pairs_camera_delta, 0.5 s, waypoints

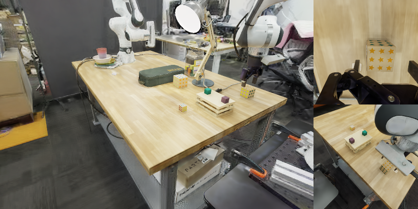R 520 -111 977, 1 87 49, -88 24 -41, 87. Camera 460, -1 -87 -49

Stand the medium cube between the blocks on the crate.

position x=+2 y=+28 z=+18 rotation rx=+0.2 ry=+1.1 rz=+0.2 grip=+1
